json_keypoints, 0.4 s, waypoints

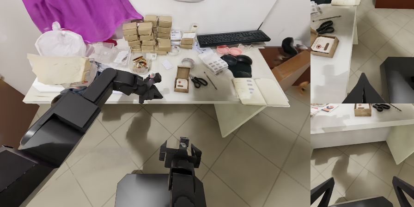R 363 -68 63, 82 -11 -56, -14 -99 0, 99. L 561 4 113, 0 -79 -62, -100 -1 1, 0. Base. Camera 219 22 624, 52 1 -86, 0 -100 -1
{"right": {"points": [264.6, -54.5, 130.3, 370.9, -9.0, 62.7, 354.5, -126.7, 62.4]}, "left": {"points": [561.2, 98.1, 186.6, 551.5, 3.4, 112.9, 571.5, 3.6, 112.7]}, "base": [0.0, 0.0, 0.000]}

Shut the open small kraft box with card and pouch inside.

{"right": {"points": [264.8, -55.2, 130.6, 370.9, -9.2, 63.0, 354.9, -127.0, 62.2]}, "left": {"points": [559.7, 98.5, 186.7, 551.6, 3.8, 112.6, 571.6, 4.2, 112.6]}, "base": [19.3, -2.5, 0.000]}
